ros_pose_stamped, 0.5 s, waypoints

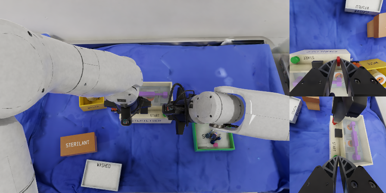R 346 -65 107, 25 43 -87, 97 -6 25, 0. L 348 74 98, -1 0 -100, 1 100 0, 19. Camera 115 21 825, 37 0 -93, -1 -100 0
right_pose: {position: {x: 0.3459, y: -0.0647, z: 0.1071}, orientation: {x: -0.683, y: -0.683, z: -0.250, w: 0.065}}
right_gripper: {position: 0.0000}
left_pose: {position: {x: 0.3477, y: 0.0744, z: 0.0982}, orientation: {x: -0.007, y: -1.000, z: 0.001, w: 0.003}}
left_gripper: {position: 0.0194}

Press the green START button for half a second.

right_pose: {position: {x: 0.3458, y: -0.0646, z: 0.1070}, orientation: {x: -0.682, y: -0.684, z: -0.250, w: 0.065}}
left_pose: {position: {x: 0.3480, y: 0.0759, z: 0.1220}, orientation: {x: -0.007, y: -1.000, z: 0.001, w: 0.003}}
left_gripper: {position: 0.0240}
